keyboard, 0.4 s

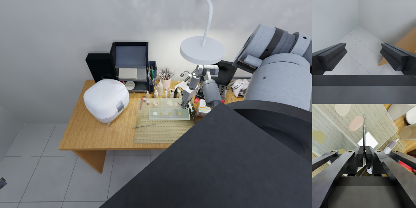R 200 851 648, -7 99 7, 70 0 71, 5. L -777 790 126, -47 68 56, 75 -2 66, 74. Base. Head -40 52. Camera 873, 0 79 62, 100 0 0

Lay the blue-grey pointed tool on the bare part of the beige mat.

R> a16 r23 s14 q5 x5
